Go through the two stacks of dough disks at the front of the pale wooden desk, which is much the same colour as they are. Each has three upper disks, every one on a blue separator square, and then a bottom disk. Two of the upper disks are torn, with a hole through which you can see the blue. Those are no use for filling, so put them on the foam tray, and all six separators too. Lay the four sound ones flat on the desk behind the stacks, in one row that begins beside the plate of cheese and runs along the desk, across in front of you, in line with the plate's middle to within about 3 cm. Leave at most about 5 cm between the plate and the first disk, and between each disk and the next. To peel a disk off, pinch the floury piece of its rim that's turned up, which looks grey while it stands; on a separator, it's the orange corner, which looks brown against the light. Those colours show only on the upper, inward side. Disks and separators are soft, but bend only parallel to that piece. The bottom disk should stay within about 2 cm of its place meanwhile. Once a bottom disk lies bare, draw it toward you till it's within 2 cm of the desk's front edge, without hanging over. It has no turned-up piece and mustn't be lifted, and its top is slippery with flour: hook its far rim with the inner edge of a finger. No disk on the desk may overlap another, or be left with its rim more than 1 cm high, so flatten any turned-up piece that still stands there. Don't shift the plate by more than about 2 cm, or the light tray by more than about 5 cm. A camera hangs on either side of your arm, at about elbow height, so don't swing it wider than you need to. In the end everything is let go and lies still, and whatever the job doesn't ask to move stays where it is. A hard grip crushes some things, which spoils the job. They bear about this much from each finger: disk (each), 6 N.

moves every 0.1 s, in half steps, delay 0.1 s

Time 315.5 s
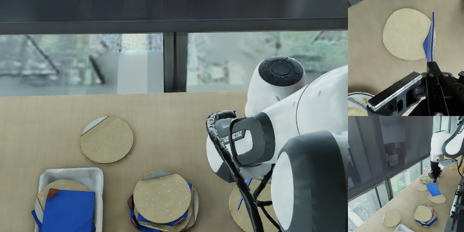C557 R541761384501600502405500532002e548613303

R493488479495496503498
R494494485495496503498
R495492491495498503498
R498490493
R500490497
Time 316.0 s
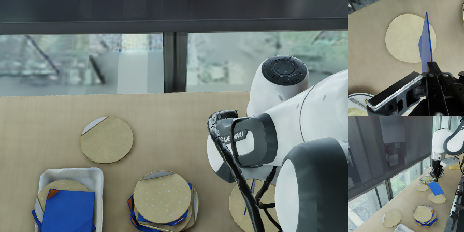C557 R541760382500600500405500531002e548611300

R500492500
R499496502
hold
hold
hold
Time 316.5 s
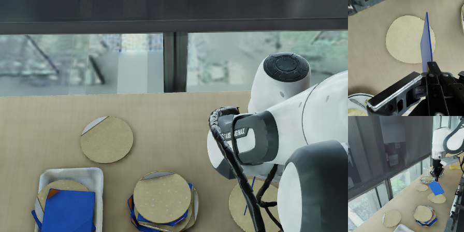C557 R540758381500600500405500531002e548610299

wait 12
R471500495500504500498
R443498488500508500498
R415498481500512500498
R425496481500512500498
R423496475500512500498
R424494470500514500498
R418492465500516500498
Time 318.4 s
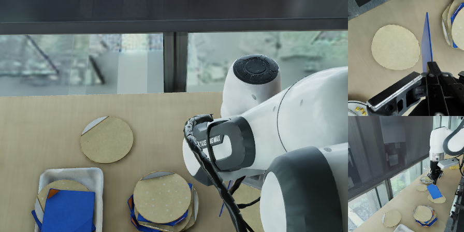C557 R527758380499600500406499535002e544610299

R435490469501514498498
R432488469501514498498
R431486468501514498498
R422484466501516498498
R440484470501512498498
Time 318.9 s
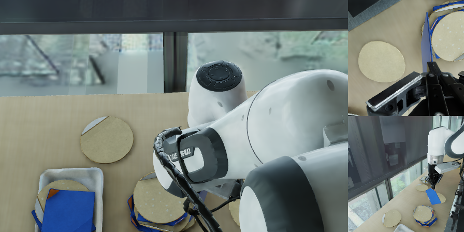C557 R513758376499600499410499543002e539610299

R435482469500512497498
R432482469500514497498
R422480469501516496498
R437482476502512497498
R435482476502512497498
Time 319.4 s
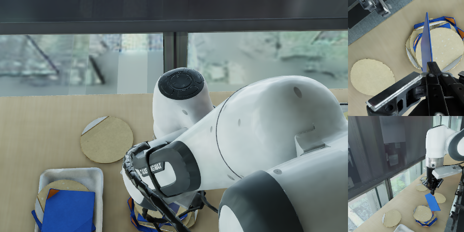C557 R498758372498600499413499549002e535610297

R433482478502514497498
R425482476501514496498
R441484481501512496498
R435486482501512496498
R432488482502512497498
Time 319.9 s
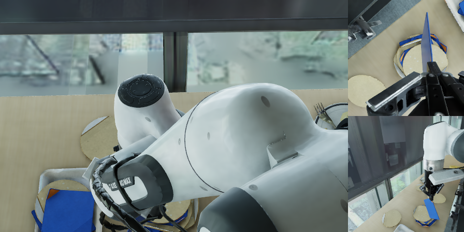C557 R484756367498600499417499555002e530610296

R422490479502514497498
R438494484502510497498
R434498486501512496498
R429504490501512496498
R418506491501514496498
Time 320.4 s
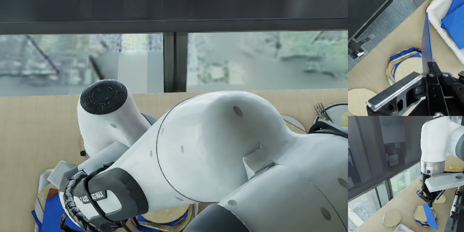C557 R471754363498600499421499561002e526611295

R435508495501510496498
R436522510501508496498
R439536525502506497498
R440544534502506497498
R440558544
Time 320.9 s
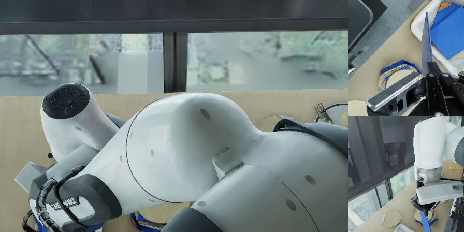C557 R458755363498600499424499565002e520614297

R441566552
R449564554
R450566560
R449568561
R451562558
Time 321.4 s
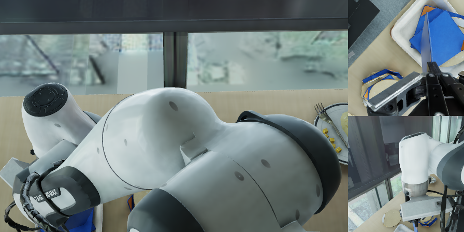C557 R447765369498600499425499566002e513625306

R450568560
R450568560
R452564557504502495498
R465548547504502495498
R470542540504502495498
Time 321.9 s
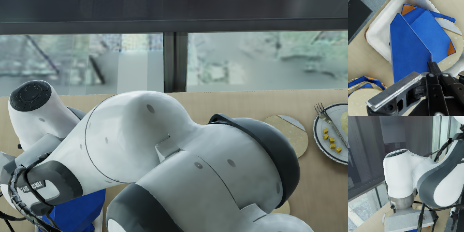C557 R438775377498600498425500566002e507637313

R475534538504502495498
R477530535504500495498
R479528532505500494498
R485526529505500494498
R487524526505500494498
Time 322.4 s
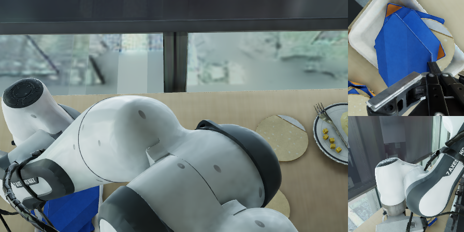C557 R433780381498600497425500566002e504645316

R489520524505500497498
R491520524505500497498
R491518524504500495498
R494516521505500494498
R496512518505500494498
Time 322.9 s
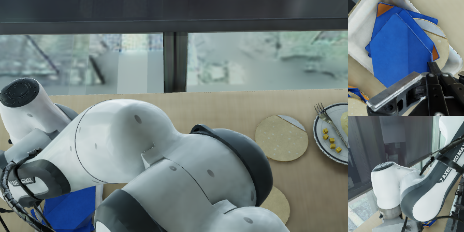C557 R431783384498600497425500566002e502650317

R500510513505500494498
R503508510504500495498
R504506511504500495498
R504504511505500497498
R504504508505500497498
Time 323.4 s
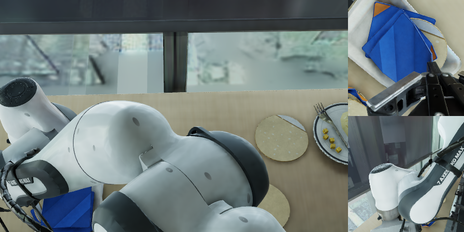C557 R430784385498600498425500566002e501652317

R502504504
hold
hold
hold
hold
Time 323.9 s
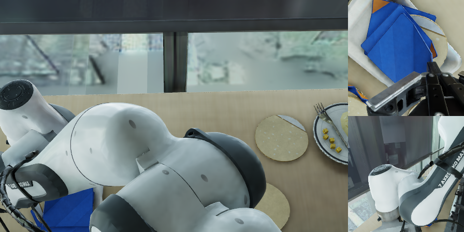C557 R431785385500600500425500566002e501652317

hold
hold
hold
R499500502500500500538
R499500502500500500538
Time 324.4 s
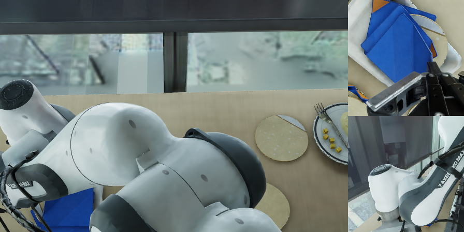C557 R431785385500600500425500566003e501652317

R499500502500500500535
R500500500500500500526
R500500500500500500517
R500500500500500500509
hold
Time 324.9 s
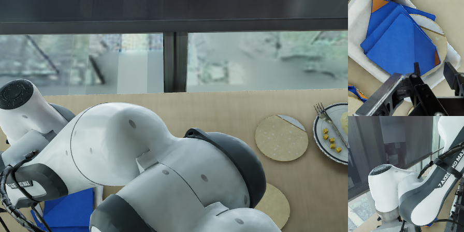C557 R431784386500600500425500566040e501652317

hold
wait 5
R502462504
R504422508
R535426507500494500500
R569440504498490499500
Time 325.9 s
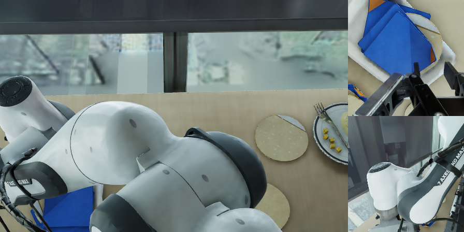C557 R430781388499600501425498566040e501651317

R603464495494484498500
R592482487494486498500
R593490482496484499500
R590494480497482500500
R596496479496480502500
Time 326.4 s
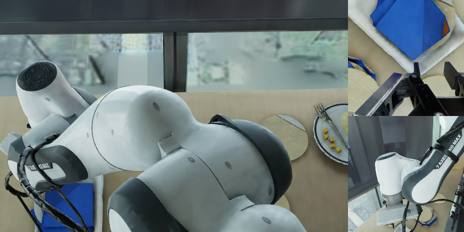C557 R443778392500600501423500563040e507645317

R579490478496482502500
R582490481496482502500
R585490480496480502500
R593492479498478503500
R576488479498482503500
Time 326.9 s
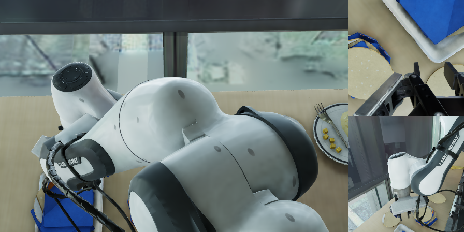C557 R458780393501600501418500557040e513641319

R580490479498482503500
R583488479498480503500
R590490480498478503500
R573488479498482503500
R575490480498482503500
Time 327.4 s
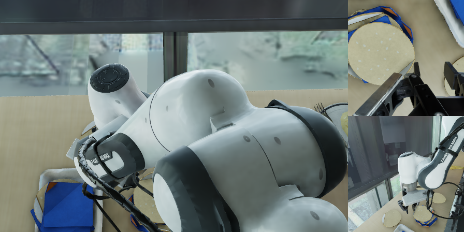C557 R473783394501600501414500550040e520639321

R577490480498480503500
R586492482498478503500
R572488480498482503500
R573488482498482503500
R576490481498480503500e540470491
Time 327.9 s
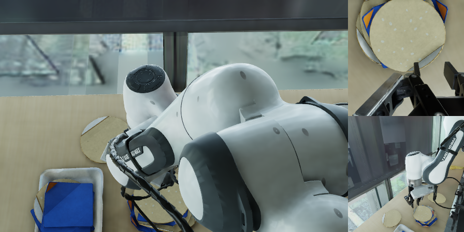C557 R488785396501600501410501543040e527637322

R585492483498480503500
R569490484498482503500
R575490486499484502500
R580490487499482502500
R590492487499480502500
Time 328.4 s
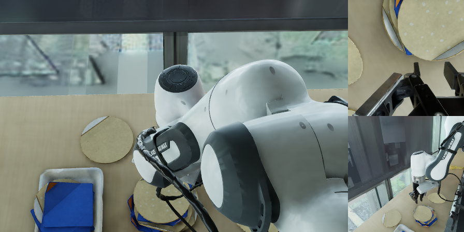C557 R502787397501600500407500536040e534637324

R574490484499482502500
R578492485499482502500
R580492487499480502500
R587494487500480503500
R568494488500482503500
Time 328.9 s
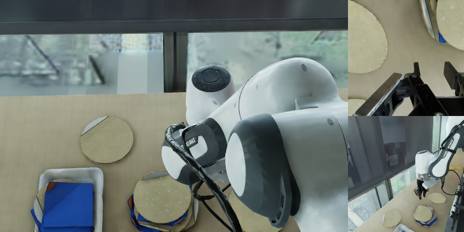C557 R517788398501600500404501529040e541637324

R571496488500482503500
R573498489500480503500
R576500491499480504500
R564500490499482504500
R556502491499484504500
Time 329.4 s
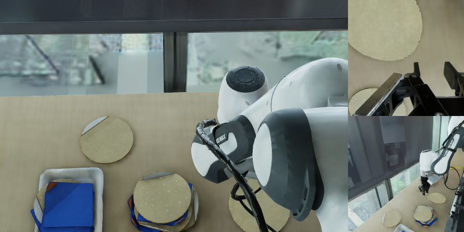C557 R533789399501600500402501521040e548637325

R543502491499484504500
R533504491499486504500
R526502493499486504500
R521502493501488506500
R515500497501488506500
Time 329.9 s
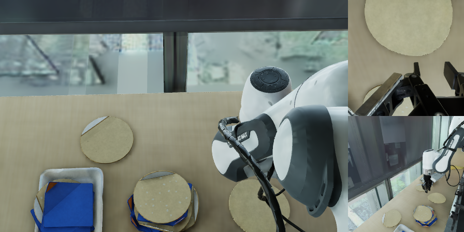C557 R543790399502600499401502516040e554637325

R512500497501490506500
R512500497499490504500
R511500499500490503500
R511500499500490503500
R508500499502492504500
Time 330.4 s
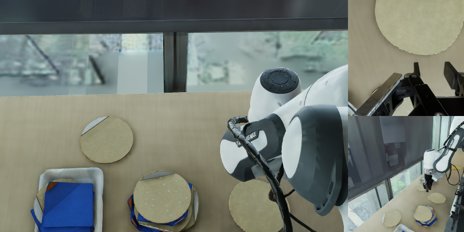C557 R547791398501600499401501514040e556638325

R503500500501492506500
R500500500501492506500
R496498499499492504500e504498498
R494498498500494503500e501498498
R494498498500494503500
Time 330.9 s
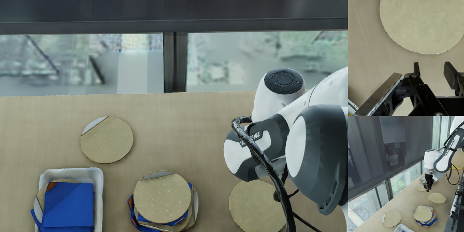C557 R548791399501600500401501512040e557638325

R494498498
R494498498
R495498496
R498498496
R500498497
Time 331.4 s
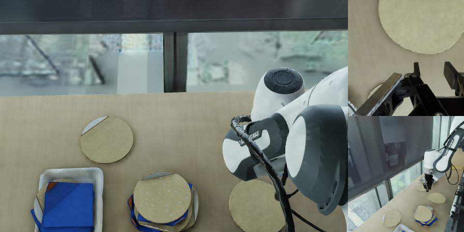C557 R547791399500600500400500510040e557638325

R501498496
R501500496
R499500494
R498498496
hold
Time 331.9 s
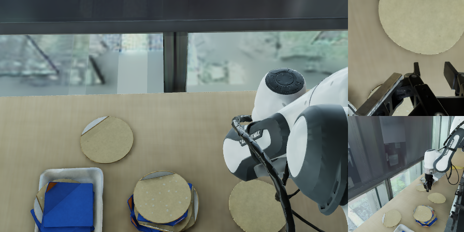C557 R547791399500600500400500510040e558638325

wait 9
R501514506
R501528508
R501536511
R502546514
R502550520
R503550522
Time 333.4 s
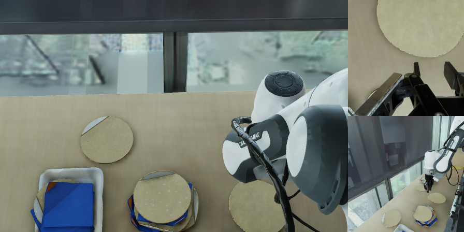C557 R547793398499600499400499510040e558639325

R504546524
R505538522
R507536521
R507538521
R506540518
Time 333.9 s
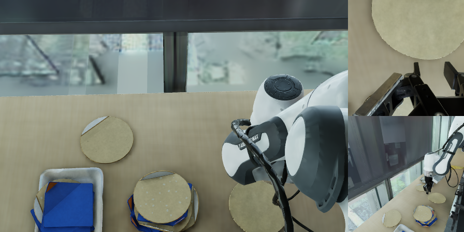C557 R546797399498600499401499510040e558643327

R506538518
R506532518
R506528518
R506524518
R506522515
